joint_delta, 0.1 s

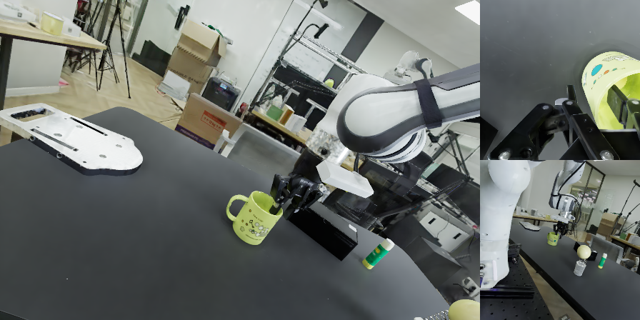R joints 9 38 26 -106 -23 138 15, 529 341 85, -3 -1 -100, -53 85 1, 35. Camera 12 474 343, 93 3 -36, 21 -85 48

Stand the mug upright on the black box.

R508513492507487525505499
